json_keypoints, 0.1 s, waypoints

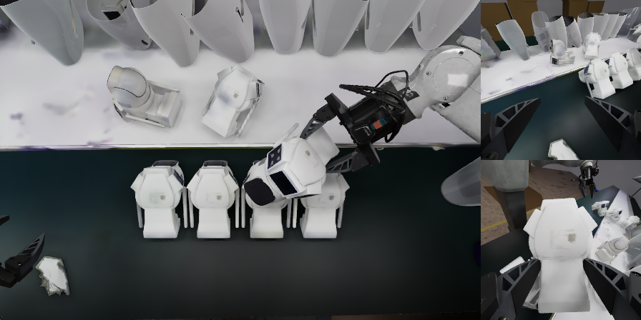R 392 -144 236, -29 71 -64, 74 59 32, 65. L 250 412 190, 73 -31 -61, -40 -92 -1, 90. Camera 156 -1 851, 34 0 -94, 0 -100 0
{"right": {"points": [427.0, -229.7, 312.6, 360.7, -169.4, 222.3, 423.3, -119.4, 249.3]}, "left": {"points": [161.7, 449.5, 263.0, 227.7, 361.7, 189.9, 271.4, 462.4, 190.9]}}

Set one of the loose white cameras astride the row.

{"right": {"points": [417.6, -171.0, 329.5, 359.1, -140.4, 227.0, 377.5, -102.4, 237.0]}}
